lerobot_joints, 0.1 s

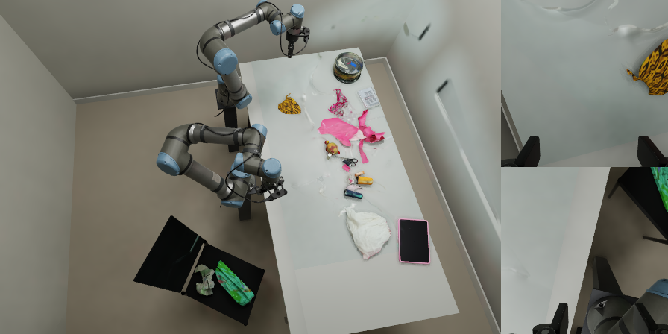R joints -116 -47 -112 -111 92 50, 105 -502 363, 0 0 -100, -97 -25 0, 60. L joints -63 -77 -107 -87 92 43, 406 376 299, -1 0 -100, -28 -96 0, 88. Camera -65 -995 1866, 6 39 -92, 99 -16 0
{"right_j1.pos": -115.7, "right_j2.pos": -47.3, "right_j3.pos": -112.2, "right_j4.pos": -110.9, "right_j5.pos": 91.7, "right_j6.pos": 49.6, "right_grip.pos": 69, "left_j1.pos": -62.7, "left_j2.pos": -76.8, "left_j3.pos": -107.2, "left_j4.pos": -86.6, "left_j5.pos": 91.8, "left_j6.pos": 43.2, "left_grip.pos": 100}

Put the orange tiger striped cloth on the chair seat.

{"right_j1.pos": -103.7, "right_j2.pos": -49.4, "right_j3.pos": -104.3, "right_j4.pos": -116.4, "right_j5.pos": 91.7, "right_j6.pos": 60.1, "right_grip.pos": 69, "left_j1.pos": -62.7, "left_j2.pos": -76.8, "left_j3.pos": -107.2, "left_j4.pos": -86.6, "left_j5.pos": 91.8, "left_j6.pos": 43.2, "left_grip.pos": 100}
